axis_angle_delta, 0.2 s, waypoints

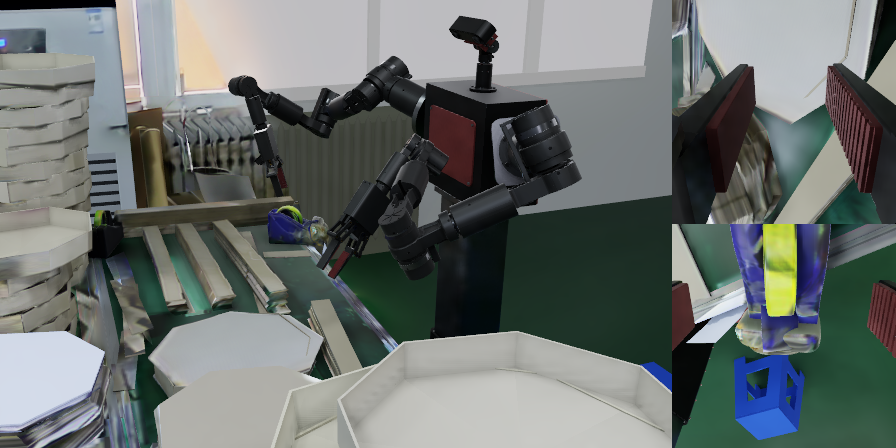R 294 -602 168, -25 12 -96, -42 -91 0, 84. L 395 137 214, 66 21 -72, -68 -23 -70, 38. Camera 938 1678 920, -32 -88 -34, -94 34 0

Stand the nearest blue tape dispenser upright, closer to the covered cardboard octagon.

right position: -0.5 0.2 -1.3; rotation: -0.02 0.02 1.00 1.5; gripper: 8.5
left position: 0.0 0.0 0.0; gripper: 4.0
